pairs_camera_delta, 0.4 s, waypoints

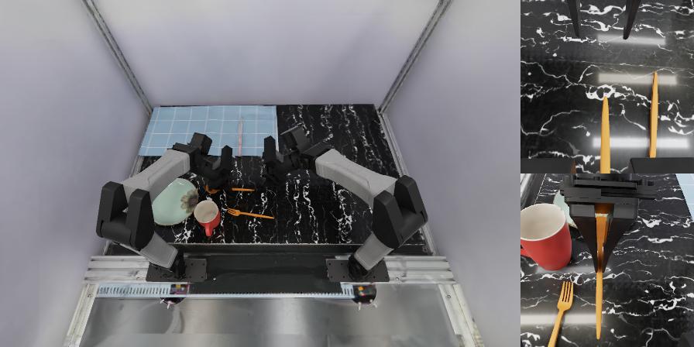R 17 24 820, -81 31 50, 0 -85 53, 37. L -115 54 857, 73 38 57, 2 82 -57, 5. Camera 853, -1 -51 -86

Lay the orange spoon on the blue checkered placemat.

R: position x=+1 y=-6 z=-10 rotation rx=+1.6 ry=-1.5 rz=+0.2 grip=+1 | L: position x=+2 y=-21 z=-16 rotation rx=+4.9 ry=+2.7 rz=-0.5 grip=-5
